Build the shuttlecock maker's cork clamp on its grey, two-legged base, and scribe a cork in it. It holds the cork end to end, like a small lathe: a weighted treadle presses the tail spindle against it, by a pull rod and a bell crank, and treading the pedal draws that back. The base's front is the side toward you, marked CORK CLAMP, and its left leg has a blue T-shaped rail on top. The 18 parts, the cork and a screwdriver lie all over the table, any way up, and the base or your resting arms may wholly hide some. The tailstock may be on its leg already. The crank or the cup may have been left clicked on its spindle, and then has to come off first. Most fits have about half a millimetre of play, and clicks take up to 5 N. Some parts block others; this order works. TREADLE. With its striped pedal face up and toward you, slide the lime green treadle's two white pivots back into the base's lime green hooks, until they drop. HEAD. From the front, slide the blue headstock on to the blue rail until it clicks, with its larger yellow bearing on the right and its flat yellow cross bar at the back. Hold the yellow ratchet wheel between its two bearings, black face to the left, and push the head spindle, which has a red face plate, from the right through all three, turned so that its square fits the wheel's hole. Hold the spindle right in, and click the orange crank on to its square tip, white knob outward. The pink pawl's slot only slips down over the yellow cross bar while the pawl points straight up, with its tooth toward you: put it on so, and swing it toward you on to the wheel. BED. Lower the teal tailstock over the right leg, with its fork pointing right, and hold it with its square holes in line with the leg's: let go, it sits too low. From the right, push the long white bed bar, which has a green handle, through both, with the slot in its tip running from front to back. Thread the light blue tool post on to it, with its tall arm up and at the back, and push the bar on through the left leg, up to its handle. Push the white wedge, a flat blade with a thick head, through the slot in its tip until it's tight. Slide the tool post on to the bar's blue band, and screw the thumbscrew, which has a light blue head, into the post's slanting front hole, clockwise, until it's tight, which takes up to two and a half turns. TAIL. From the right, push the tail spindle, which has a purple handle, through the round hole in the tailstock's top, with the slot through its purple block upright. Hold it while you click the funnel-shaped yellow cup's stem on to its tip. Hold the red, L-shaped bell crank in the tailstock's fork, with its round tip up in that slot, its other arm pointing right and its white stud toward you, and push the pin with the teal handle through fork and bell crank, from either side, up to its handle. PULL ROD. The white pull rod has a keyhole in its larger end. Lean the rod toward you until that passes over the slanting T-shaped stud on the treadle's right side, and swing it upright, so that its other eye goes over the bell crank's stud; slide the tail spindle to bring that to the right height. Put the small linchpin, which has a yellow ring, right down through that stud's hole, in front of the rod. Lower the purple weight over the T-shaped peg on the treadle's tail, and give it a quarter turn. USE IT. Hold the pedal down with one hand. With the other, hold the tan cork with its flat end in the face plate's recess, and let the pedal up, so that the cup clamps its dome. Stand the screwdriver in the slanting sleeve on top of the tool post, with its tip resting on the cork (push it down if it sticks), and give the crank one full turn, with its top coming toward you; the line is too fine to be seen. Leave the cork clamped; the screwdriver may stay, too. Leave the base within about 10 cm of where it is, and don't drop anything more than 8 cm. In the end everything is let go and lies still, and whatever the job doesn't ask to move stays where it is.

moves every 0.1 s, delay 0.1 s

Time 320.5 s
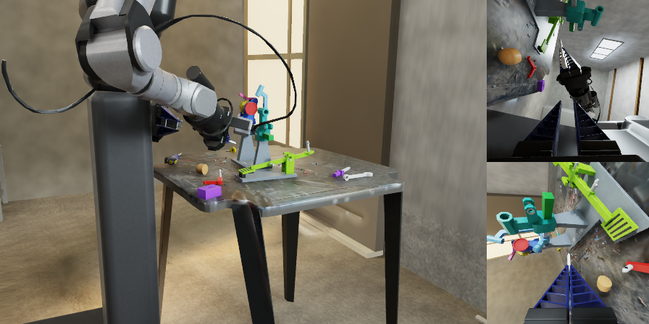C512 R488553566534548581479588456005e444493451 L455541565581508441519403513025e391481644

L520509501489491503500
L516508502491492503500
L509505502495496501500e497508490
L507504501496497501500
L508505502496496502500
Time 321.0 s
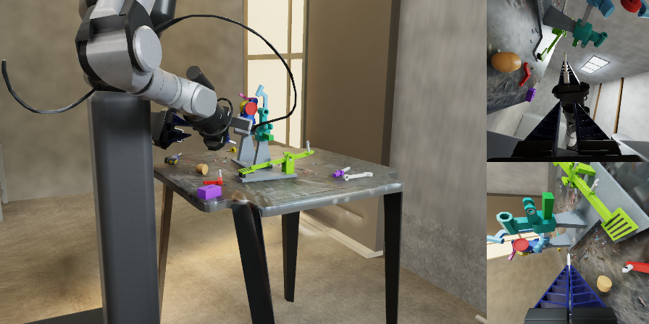C512 R488553566534548581479588456005e444493451 L463544565587503451521407531025e392489637

L508504500496496501500
L506503501497497501500
L505503501497497501500
L505503502497497501500
L505503501497497501500
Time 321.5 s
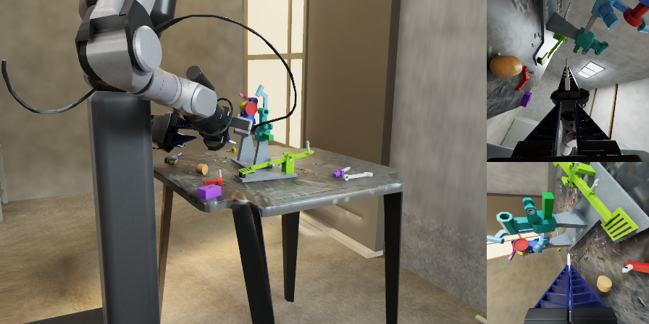C512 R488553566534548581479588456005e444493451 L467546566590502456521410538025e392492634

L505503501497498501500
L504502500
L502501501
hold
hold
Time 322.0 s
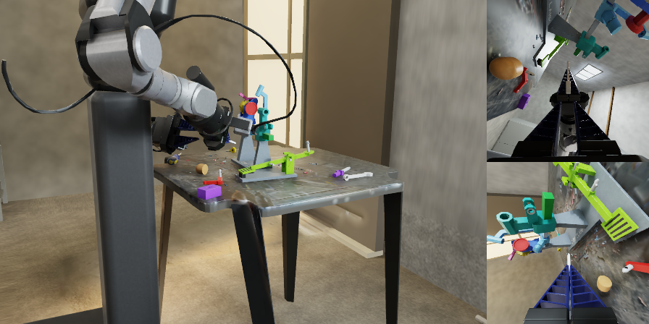C512 R488553566534548581479588456005e444493451 L469547566591501458521412542025e393493632

hold
L507500499
L514500496500501499500
L517499494
L514499495
L510500497501501500500
L508499497
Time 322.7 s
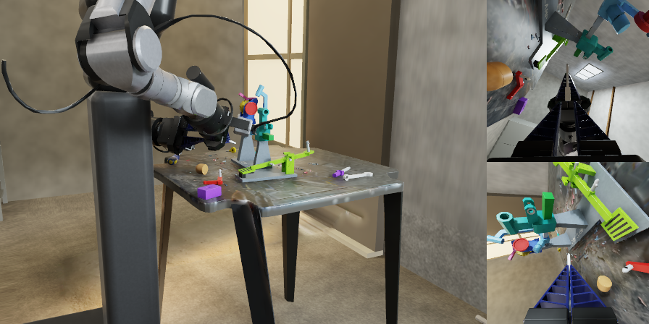C512 R488553566534548581479588456005e444493451 L474547564590501457521412542025e396495631

L507499497
L506499496
L506499497
L504500498
L504500498
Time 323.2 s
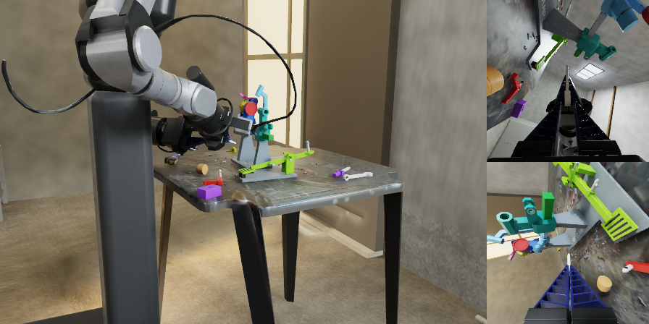C512 R488553566534548581479588456005e444493451 L477547563590501457521411541025e398495631

L504500498
L504500498
L502500499
hold
L501500500500500500475
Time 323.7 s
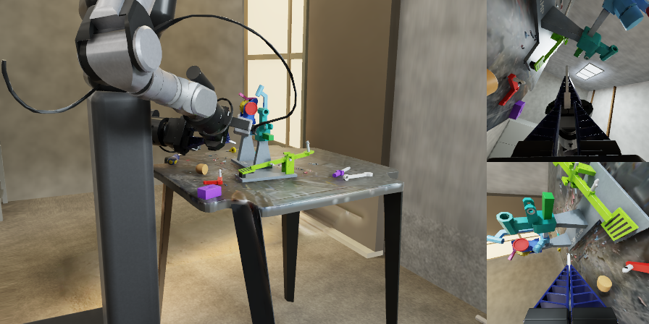C512 R488553566534548581479588456005e444493451 L479547562590501457521411542025e398496630

L501500500500500500476
L500500500500500500489
L500500500500500500491
L500500500500500500491
L500500500500500500491
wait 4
R500500500500500500514
R500500500500500500510
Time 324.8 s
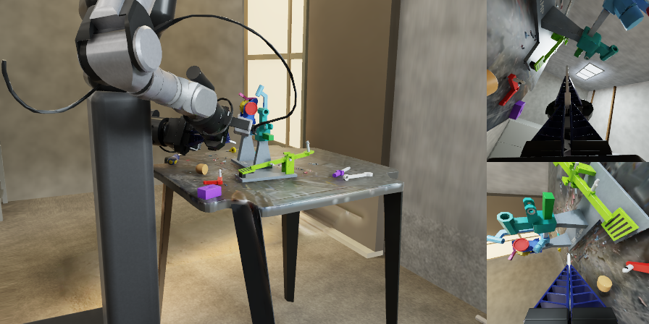C512 R488553566534548581479588457005e444492451 L479547562590501457521411541010e398496630

R500500500500500500507
hold
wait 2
R496495491
R492489481
R497487480498499498500
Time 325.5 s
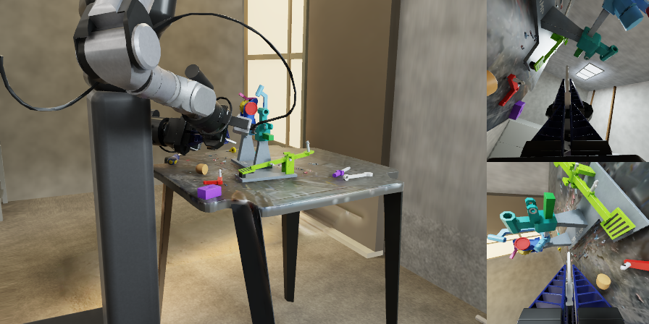C512 R487552564534548581480588456014e444491449 L479547562590501457521411541010e398496630

R503486485496498496500
R513489498492494491500
R518494508489491488500
R519493515490491487500 L485500499502500499491
R514495516490491488500 L470500498505501497491
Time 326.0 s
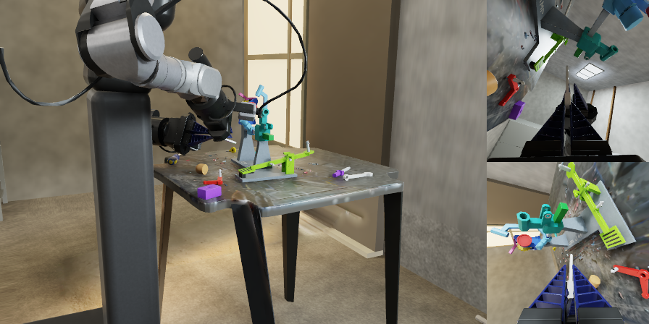C512 R491548561533555577495582443014e447489446 L478547562590500457520411541010e398495630

R508497512494494493500 L474502498504501499491
R506497511495494494500 L478502509505501498491
R505499511493493492500 L475501518507502496491
R506497513493493491500 L471504521508502496491
R504498513493493492500 L478502525508502496491
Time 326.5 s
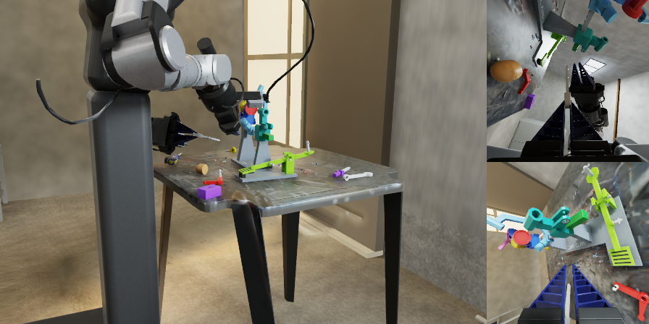C512 R495547566532560573513574434014e455494452 L467547565589500455516407532010e393493632

R504499514493492493500 L483503530509502496491
R504499514493492493500 L486503533509502495491
R504500513493492492500e514508519 L493502534509502495491
R502500513493492492500 L499502536508502496491
R502501512493492493500 L503501536508502495491
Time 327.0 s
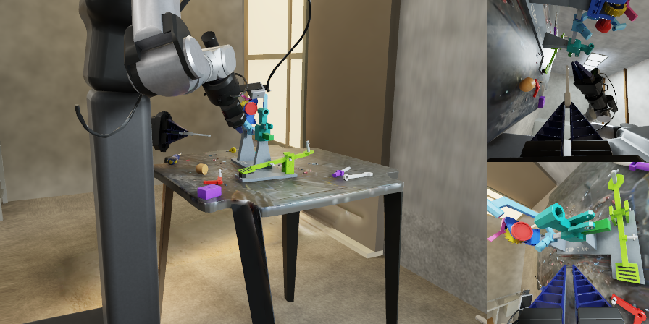C512 R497547574530566569534560428014e464498461 L458549582587500451509402516011e391488638

R502501513492492493500 L510501533508502495491e502496505
R502501513492492493500 L516501532507502496491e504497504
R501500513493491493500 L519502533507501496491
R500501512493491493500 L524501527505501497491
R499501513492491493500 L529500522504501497491
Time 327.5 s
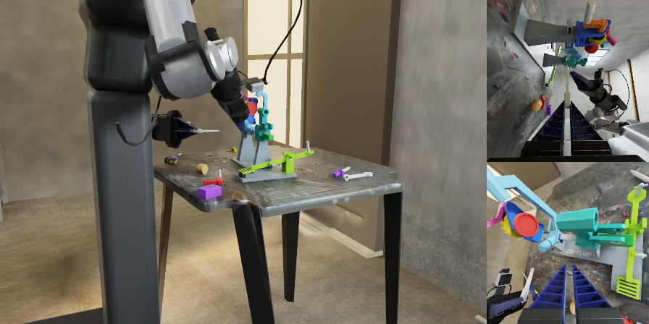C512 R498547580529571564552545427014e472500471 L465549598586499448502400505011e395486641

R499501512493491493500 L527499518504501497491
R498501513492489492500 L523499513503500498491
R496503514490487491500 L521499509
R494501515490486491500 L520499507
R493502513489486491500 L519500507
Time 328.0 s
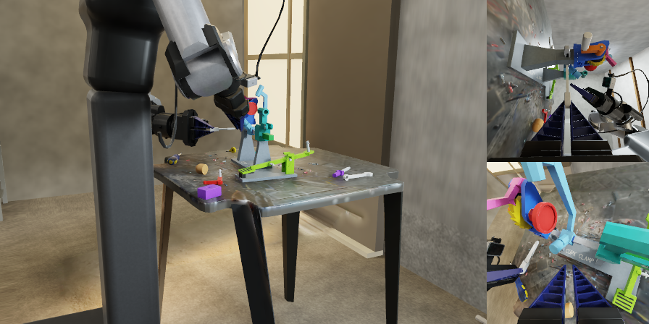C512 R496547586527577558571525434014e481500483 L477549605585499448499400500011e402487642

R489502511489486492500 L511500504e501504497
R487502509491486493500 L504499502e497502497
R492501505494491495500
R493501501496495497500
R491501499497495497500
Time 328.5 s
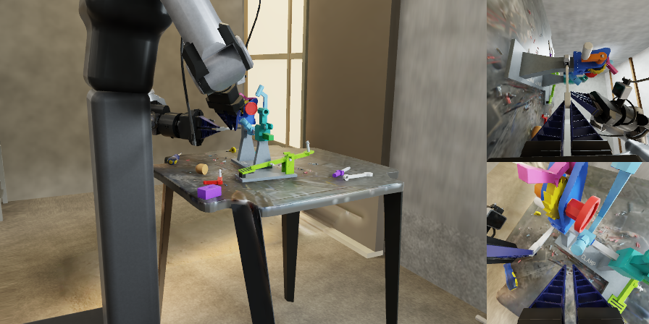C512 R491548591525582551585507448014e486498495 L481549606585499448499400500011e403488641

R491501499497495497500
R493499499497496498500e507495506
R494499500498497499500e508495506
R496499500498497498500
R495500499498497498500
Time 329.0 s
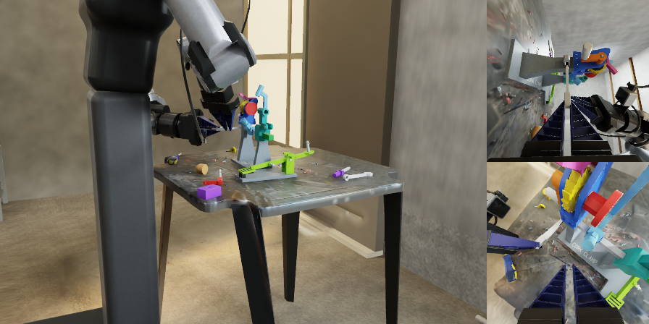C512 R488548590524584549589501454014e488497497 L481549606585499448499400500011e403488641

R494500500498497499500
R496500500499497499500
hold
Re505497501
Re505497501
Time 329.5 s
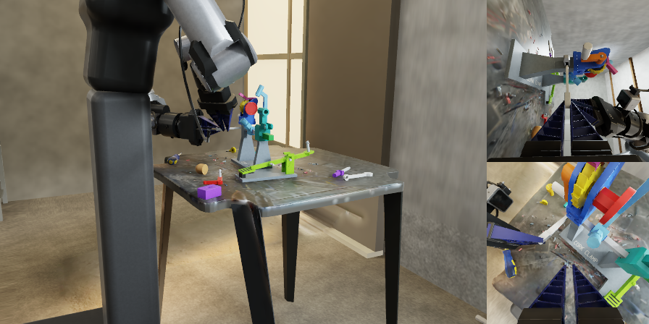C512 R486549590524585548590499457014e489496499 L481549606585499448499400500011e403488641

hold
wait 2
L500500499500501500491
L500501499500502501491
hold
hold
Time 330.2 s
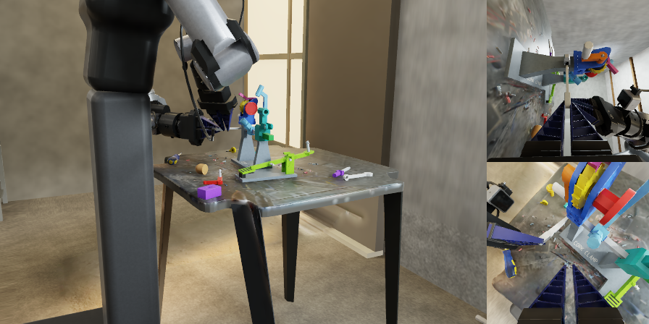C512 R486548590524584548591498458014e490496499 L481549606585499447499400500011e404488641

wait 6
L502500501
L505499501
L504499500
L504499500
L505499501
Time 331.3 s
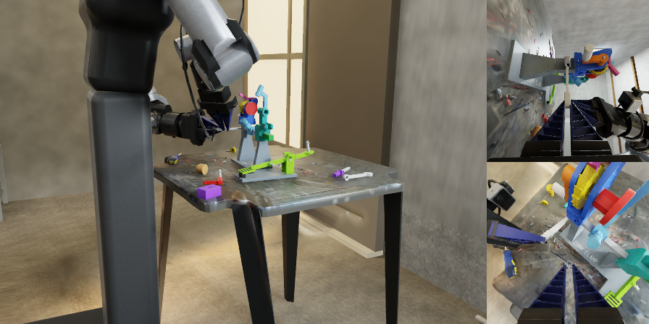C512 R486548590524584548591499458014e490496499 L482549607584500446500400500011e405487641

L505500501
L505500502
L505499502
L505500502
L503500501
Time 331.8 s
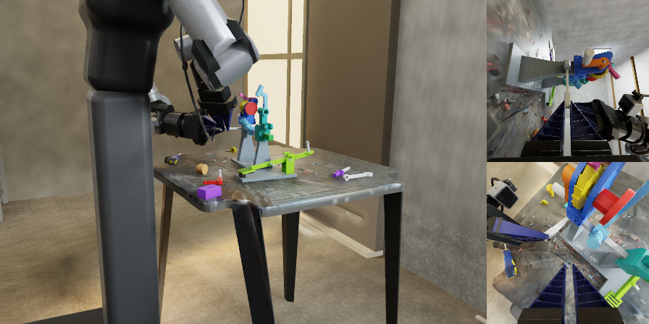C512 R486548590524584548591499458014e490496499 L484549607584500446500400500011e406488641

hold
hold
hold
L501500500501500501491
hold
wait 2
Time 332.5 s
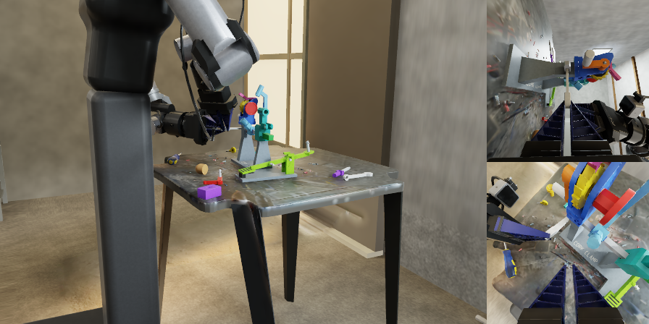C512 R486548590524584548591499458014e490496499 L485549607584501446500400499011e406487642

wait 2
L504500501
L507500503
L509500503
L508500503
L508500503
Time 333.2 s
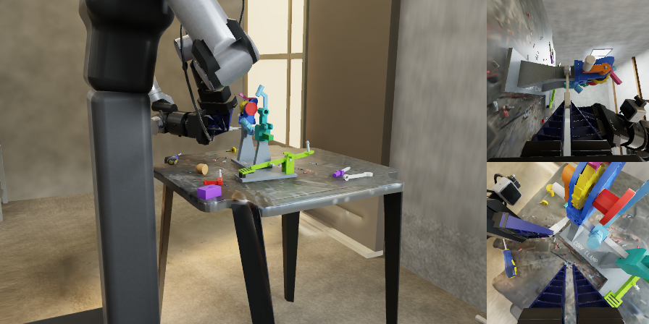C512 R486548590524584548591499458014e490496499 L487549608584501446501400499010e408487642

L509500503
L506500502
L504500502
L505500502
L506500502
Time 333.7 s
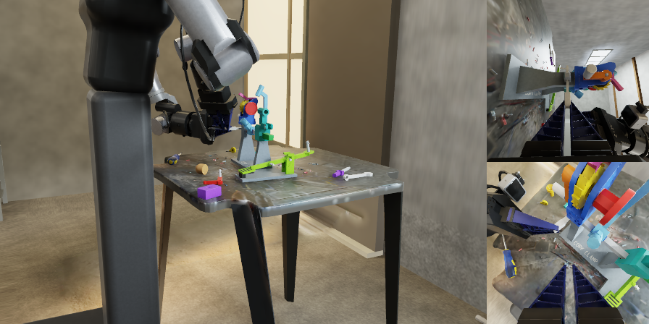C512 R486548590524584548591499458014e490496499 L491549609584501446501400499010e410488641

L505500502
L505499502
L506499502
L506499502
L503499501
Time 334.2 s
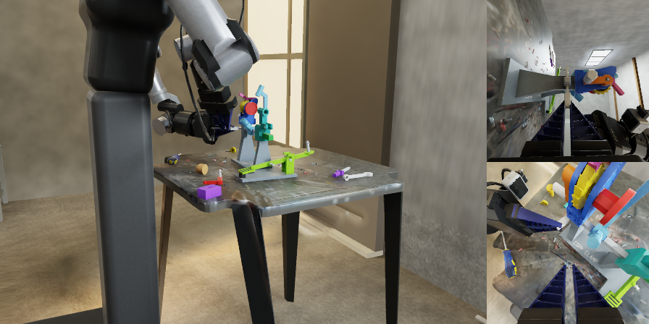C512 R486548590524584548591499458014e490496499 L493549610584501446501400499010e411488641

L502499501
L502499501
L502499501
L502499501
L502499501
L502499501
L502499501
L502499501
L502499501
L502499501
L502499501
L502499501
L501500501
L501500500
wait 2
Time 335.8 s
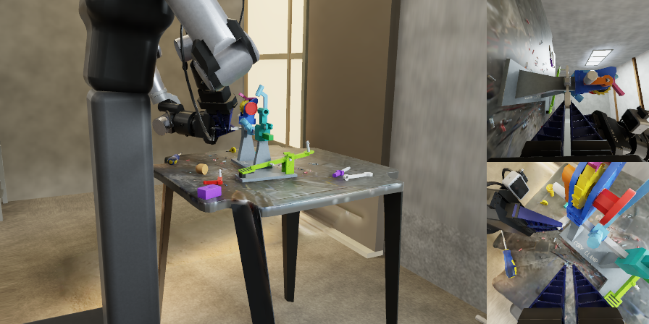C512 R486548590524584548591499458014e490496499 L493549610584501446501400499010e412488641

hold
hold
L501500500500500500514
L501500500500500500507
hold
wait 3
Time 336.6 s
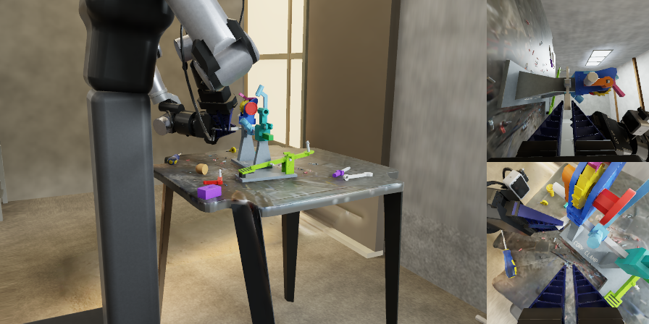C512 R486548590524584548591499458014e490496499 L493549610584501446501400499017e412488641

hold
R507500486 L491500505
R514500473 L483500510
R513501476499501500500 L483502510
R513500478500501501505 L485502510504500499500
R517500474500501501505 L485502512508499498500
R522501470 L484503514509498499500
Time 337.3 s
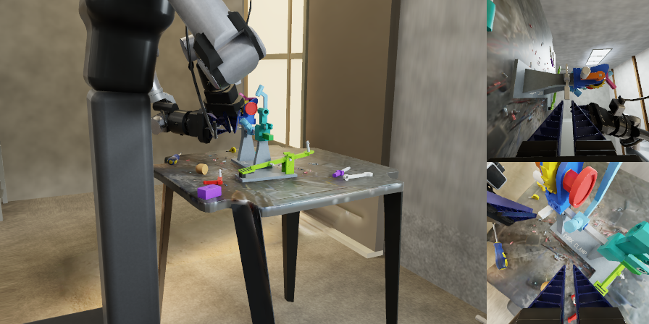C512 R492549579524585547590499457016e493493487 L487549615584502446499400495017e409487642

R511500484 L491501507505499500500
R513501483e499497481 L494501508506499499500
R518500478 L494502512510499497500
R526502471499502500500 L492504515512498498500
R515500485 L496502508507499499500
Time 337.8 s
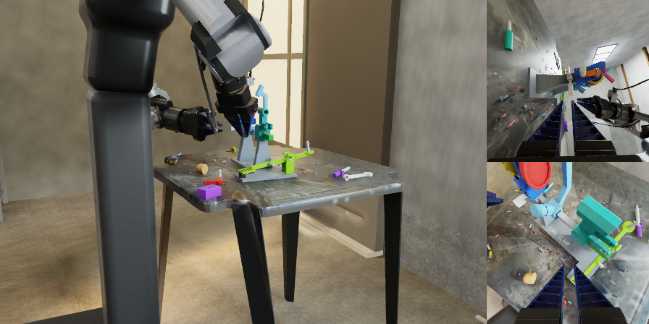C512 R502549567524585547590499456018e495489473 L482550621586507449496402480017e404484645

R515501485500501500506 L497502508506499499505
R520502480500501501506 L497503512510499498505e491497501
R528503474 L495504516512499498500e489495502
R517501485 L498501510507499499500
R518502485 L499503509507499500500
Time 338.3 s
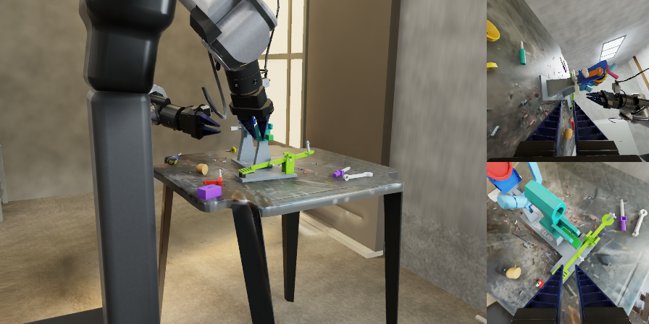C512 R511550557524585546589499455023e497482463 L480552627587513452494407464021e401482646

R523503482 L499504511510499499500
R532505475499502499500e499487482 L498504515512499498500
R518503485e497495490 L498502508507500499500
R518503486499502500506 L499503508506500499500
R525504484499501501506 L499505512510500499500
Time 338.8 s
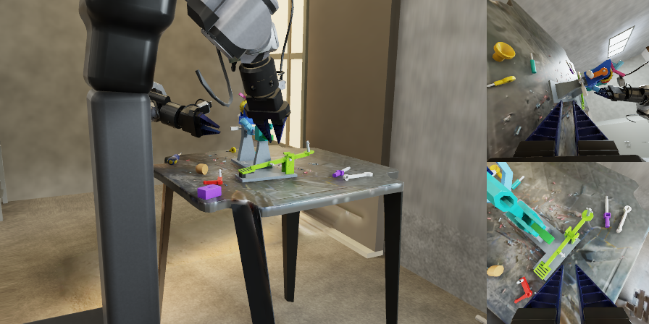C512 R521551549525585546589499454024e497477456 L480554632588518456493414450021e399480647

R534505478 L499506516513500499500
R521502487 L499502509507500499500
R521503489500502500500 L500502507506500499505
R527504488 L500505511510500499505
R537505481499502499500 L501506515513500500500
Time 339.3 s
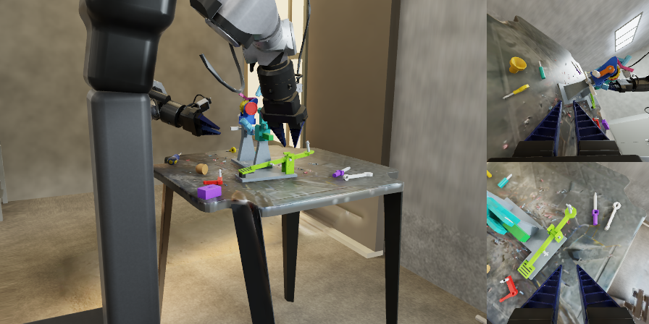C512 R532553542524586545588500453028e499472453 L480556638588523459491424436024e399478648

R537506485498503500500 L501506515512501500500
R537507488 L502505514512501499500
R537507490e505502508 L503505515513501499500
R535511494499502500500e505507514 L503505514512501499500
R536512502500504500500 L503506513512501500500
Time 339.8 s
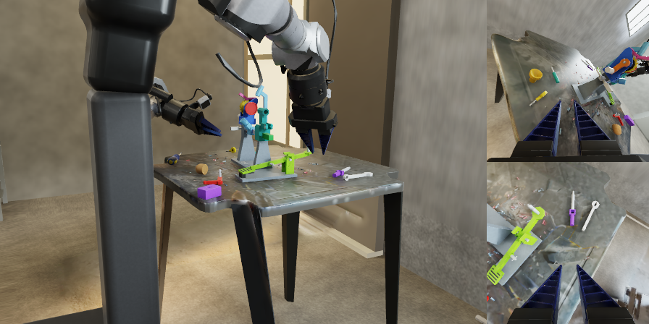C512 R550556535525587543587500451028e502470456 L480559645588531465489440421026e398477649

R535512505500503500500 L504506513512501500500
R526514514 L505504513512502499500
R518515524499502500500 L505505513513502500500
R512514529499502501500 L505506513512501500500
R506513528 L506505511511502500500
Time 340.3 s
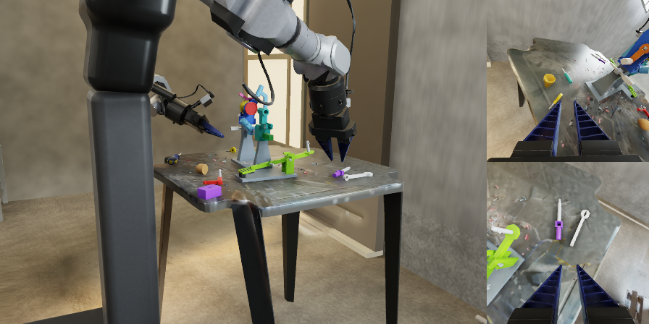C512 R563563544526587542585500448028e507475469 L482562652588538470487460409026e399476650

R499512529 L507507511512502500500
R495511528 L507505510511502500500
R497507519 L505504506507501500500
R499503508 L508505508510502500500
L510508509513503501500
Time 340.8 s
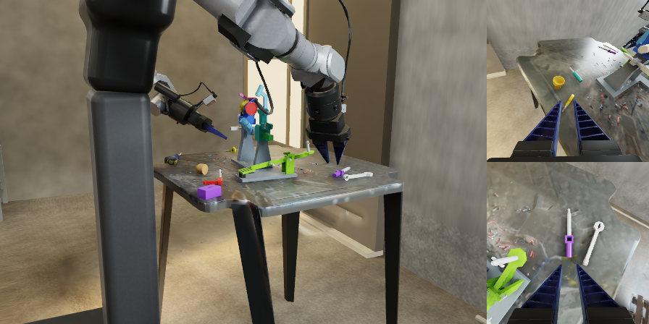C512 R563567556526587541585500447028e508478482 L485565657587543475484477404026e400476650

L509506508511502501500
L509505504508502500500
L509504501506502500500
L508504502505502501500
L506503501504501500500
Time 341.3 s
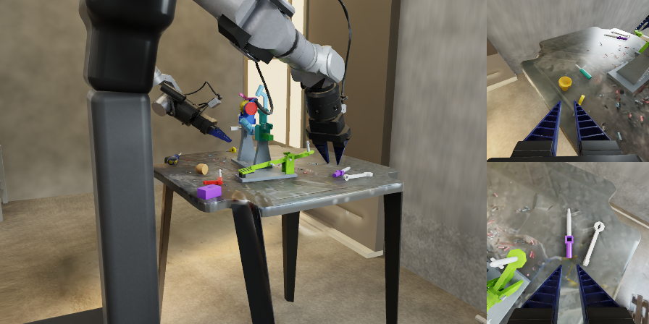C512 R563567556526587541585500447028e508478483 L489569660585548479480493402026e403477650

L505503500504501500500
L504503501504501501500
L505503501504501500500
L506502501504501500500
L503502500
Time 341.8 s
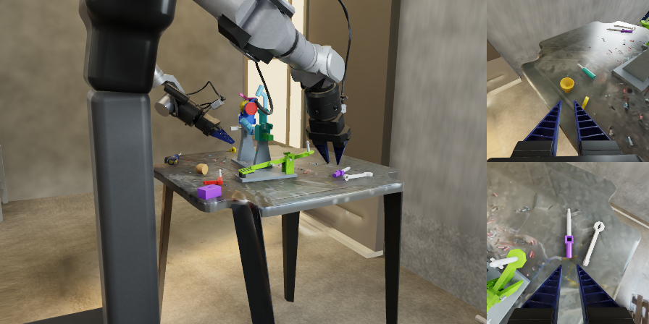C512 R563567556526587541585500447028e508479483 L491570661585550481479500402026e404478649

L502499500
hold
hold
L507502499
L513506497500501499500
L515508496
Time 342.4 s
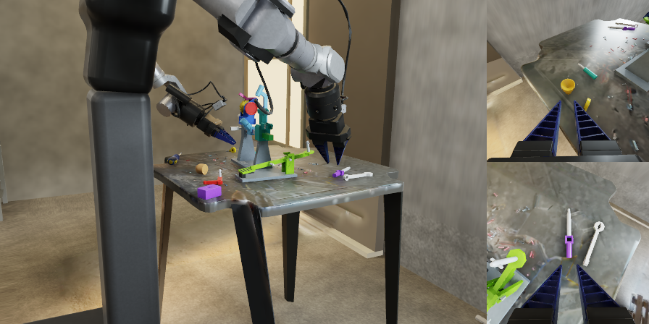C512 R563567556526587541585500447028e508479483 L494571660585550482478501402026e406479649

L511508498
L509505500500501500500
L507505499
L506504500
L504504498
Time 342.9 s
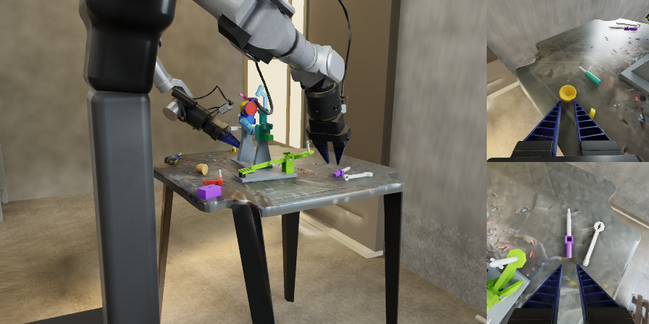C512 R563567556526587541585500447028e508479483 L499574659585550480477501403026e412483646

L504503498
L503503499
L503502499
L504503499
L504503498
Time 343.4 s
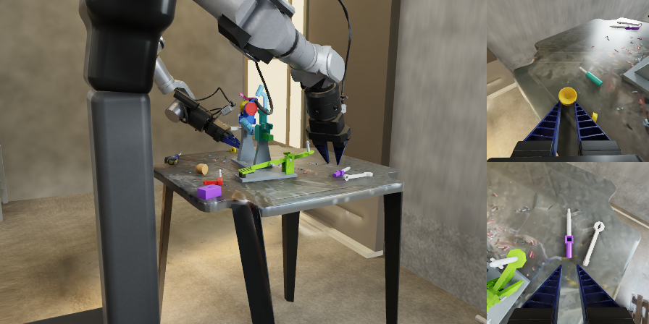C512 R563567556526587541585500447028e508479483 L501575659585550480477501403026e415485644

L501502499
hold
L500500500500500501474
L500500499500500501474
L500500499500500500485
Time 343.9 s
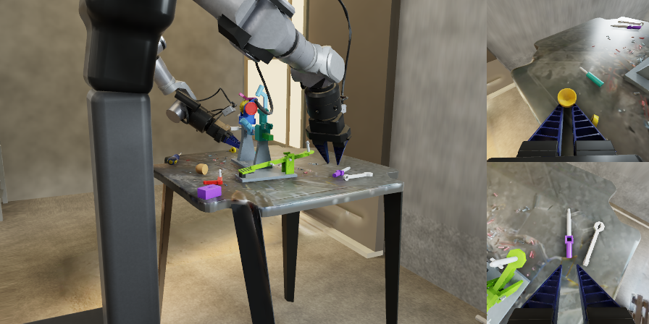C512 R563567556526587541585500447028e508479483 L502576659584550481477501403016e416485644

L499501499500500500485
L499501500500500500485
hold
hold
hold
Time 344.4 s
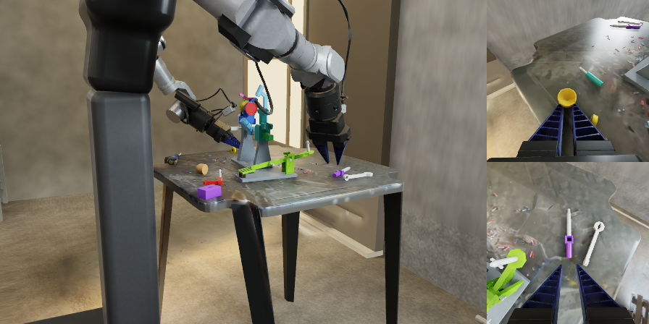C512 R563567556526587541585500447028e508479483 L502576658584550480477501403016e415484644

hold
R500501500500501499500 L500489500
R500501500499502499500 L500477500
R498501501 L499472500497497502490
L499474496494495503490
L495479495491492505490
L492485496489489507490
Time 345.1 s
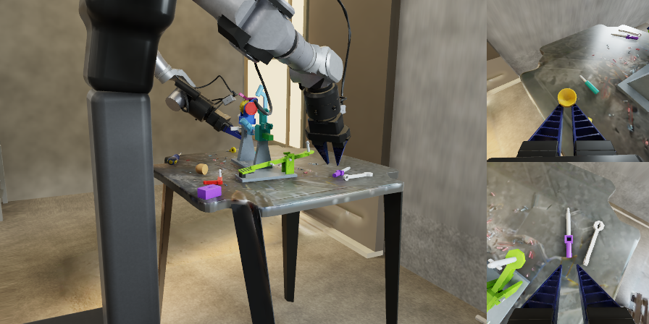C512 R563568556527588540584499446028e508479483 L501566659584552483481497402016e407475652

L490488497489488508490
L490488497490488508490
L489490497490487507490
L488491497489487506490
L488492497490487506490
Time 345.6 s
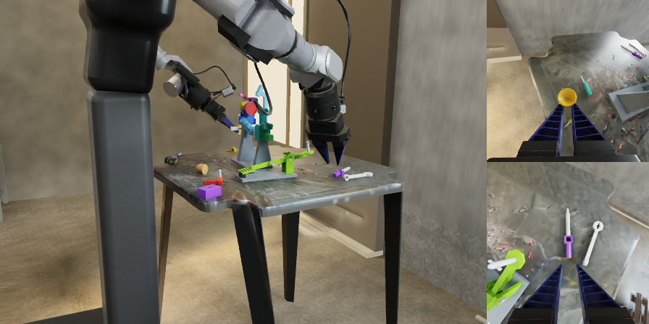C512 R563568556527587540584499445028e508479483 L496560659579561491506478403016e400464657

L490492499492487506490
L494494498494492504490
L494495499495493503490
L494497500495492503490
L495497499495492502490
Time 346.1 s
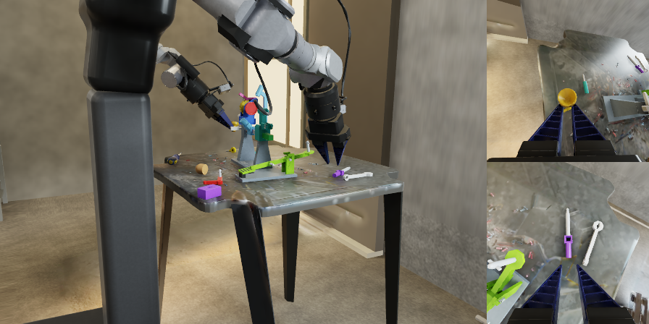C512 R563568556527588540584499445028e508479483 L491557659573568498529466411016e395459657

L496497500496494502490
L496497499495492503490
L495497500495490503490
L495497499494490503490
L497498499496495502490
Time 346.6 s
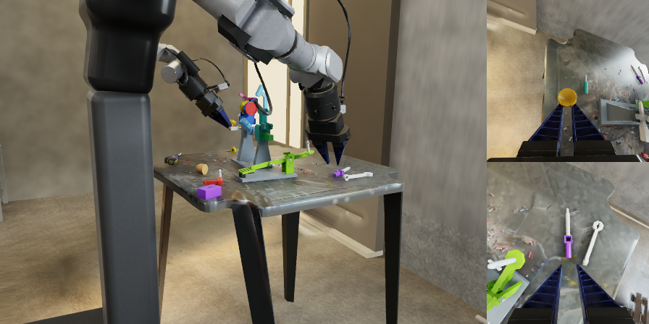C512 R563568556527588540584499445028e508479483 L488556659569572503544460420016e391459656

hold
hold
hold
hold
R501506503
R503512506501500499500
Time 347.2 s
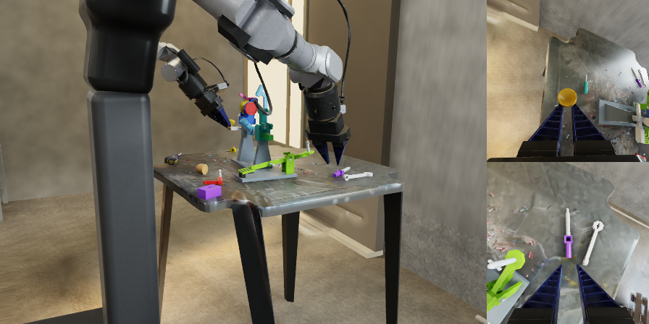C512 R563568556527588540584499445028e508479483 L488555659569573503547459422016e391459656

R505514506
R505513504
R505509503
R504507502
R504506502
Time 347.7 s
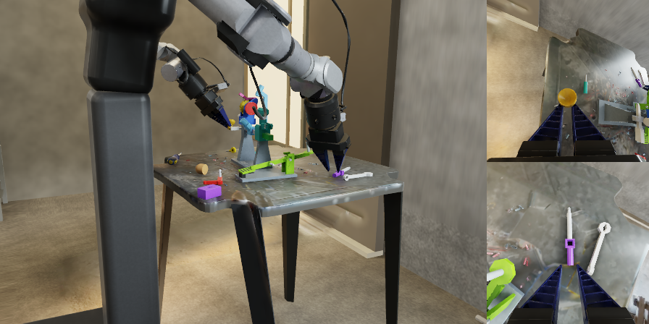C512 R564574559528587541584499445028e507481489 L488555659569573503547459422016e391459656

R503505503
R504505502
R503503501
R503503500
R503504502
